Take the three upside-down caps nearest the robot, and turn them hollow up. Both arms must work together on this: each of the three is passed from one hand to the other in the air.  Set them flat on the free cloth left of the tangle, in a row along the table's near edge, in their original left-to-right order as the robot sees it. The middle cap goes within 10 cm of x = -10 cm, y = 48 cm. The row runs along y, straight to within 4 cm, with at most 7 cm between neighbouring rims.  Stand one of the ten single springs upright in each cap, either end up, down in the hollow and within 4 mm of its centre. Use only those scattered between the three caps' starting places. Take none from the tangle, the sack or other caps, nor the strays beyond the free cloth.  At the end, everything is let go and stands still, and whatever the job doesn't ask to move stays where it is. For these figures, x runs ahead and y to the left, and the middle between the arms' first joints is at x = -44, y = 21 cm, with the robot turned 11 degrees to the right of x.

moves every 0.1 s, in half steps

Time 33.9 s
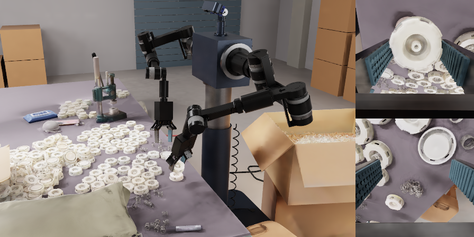C519 R482694696499595469572522566080 L499695636480588544426516434059

R509518505511508498500 L514520486483502494490
R510518508511508498500 L514520486481502493490
R510520508511508498500 L514518486482502491490
R509520505511508500500 L513518488481502493490
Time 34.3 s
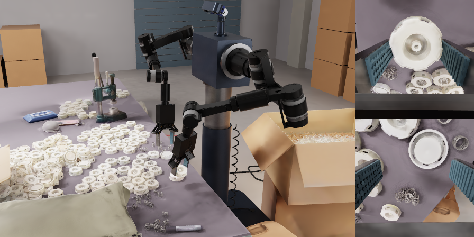C519 R484699698499598479577514563080 L502700632487595530427511433059

R507518505511508500500 L510518489483502494490
R507514505511506500500 L510516489487502495490
R505512504509506499500 L508514490489502496490
R506512502507504498500 L507514492489502494490
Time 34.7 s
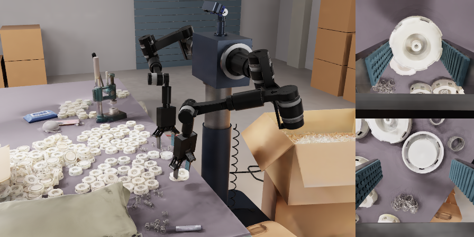C519 R485702699498599486580510559080 L504703630491597521426507433059

R505512504507504498500 L507514494489502494490
R503510503507504498500 L507512494491500497490
R504508501504504500500 L507510494492500497490
R504508501504504500500 L505510493492500497490
